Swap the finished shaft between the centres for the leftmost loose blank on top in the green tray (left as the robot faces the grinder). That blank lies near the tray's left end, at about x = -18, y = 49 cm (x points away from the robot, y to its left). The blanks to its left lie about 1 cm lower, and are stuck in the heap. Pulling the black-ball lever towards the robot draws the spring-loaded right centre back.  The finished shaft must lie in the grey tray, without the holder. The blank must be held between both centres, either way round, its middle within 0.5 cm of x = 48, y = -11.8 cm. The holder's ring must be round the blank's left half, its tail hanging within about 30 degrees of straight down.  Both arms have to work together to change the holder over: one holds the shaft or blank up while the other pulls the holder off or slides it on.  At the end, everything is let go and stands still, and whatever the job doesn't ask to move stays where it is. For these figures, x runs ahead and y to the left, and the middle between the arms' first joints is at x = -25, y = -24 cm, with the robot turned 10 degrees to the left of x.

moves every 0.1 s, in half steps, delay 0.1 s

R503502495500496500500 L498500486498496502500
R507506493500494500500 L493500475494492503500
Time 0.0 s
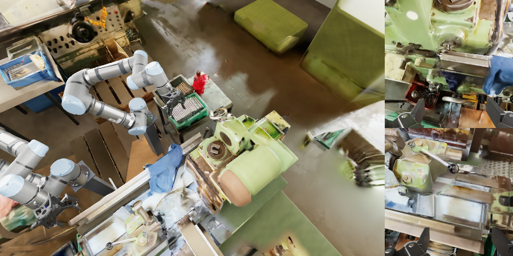C563 R361758266535589470434500425087 L481758403536588469433502426088

R519514480500484500500 L484502436488480510500
R530522472500476500500 L477502403482470513500
R541532458500466502500 L467506358473456521500
R552538448500458502500 L457506325468446526500
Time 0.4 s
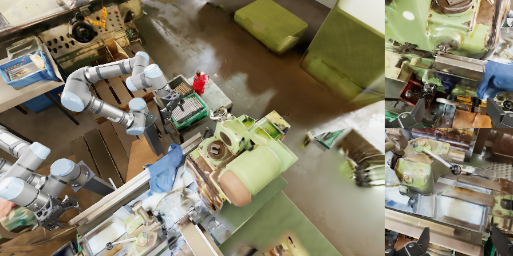C563 R363759264537589472438500421087 L480758396535588468438496422088

R559542441500452502500 L450508302463438529500
R562544436500448502500 L446506286461434531500
R565544434500446502500 L444504278459432532500
R565544434500444502500 L442504275459430532500
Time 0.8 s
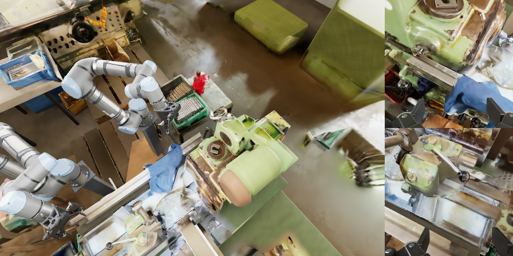C563 R370764258540589480454500411087 L475759374533587464460478411088

R565546434500444500500 L441506273457430532500
R565546434500444500500 L441506273457430534500
R565546434500444500500 L452514277459432532500
R565546434500446500500 L465524281461436531500
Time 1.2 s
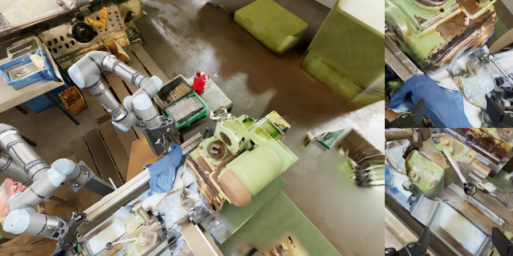C563 R377770250543590490476500403087 L468760347533585459491459409088

R565546434500446502500 L493546292464442529500
R565546434500446502500 L520566302468446526500
R555540443500454502500 L548588313472452523500
R544534452500460500500 L570604321473456521500
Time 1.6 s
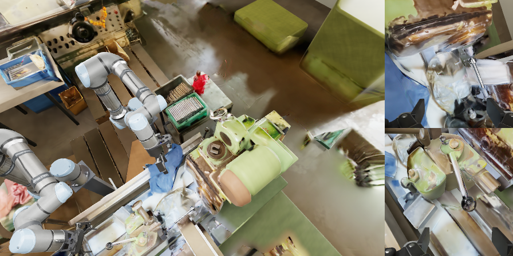C563 R385776242544590500499500400087 L467765322534582455519447418088

R531522468500474500500 L583614325475460519500
R519514478500484500500 L592620329477460518500
R510506488500492500500 L581608351480466516500
R505502493 L571594374482472513500
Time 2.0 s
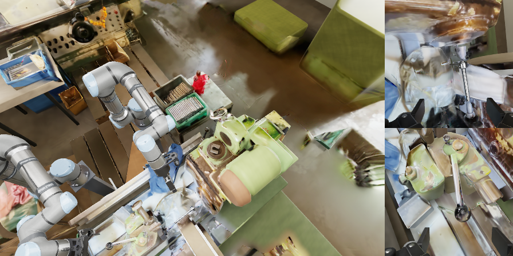C563 R389779238543590505512500401087 L476778301535580452537441428088

R502500498 L549566412487480508500
L531542446493488505500
L517524469496494503500
L509512484
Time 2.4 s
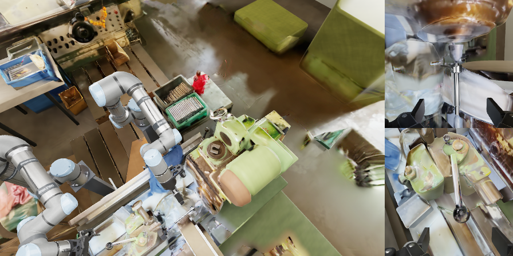C563 R390779237543590506513500401087 L483787289537579451547439436088

L505506491
L501502496
hold
hold
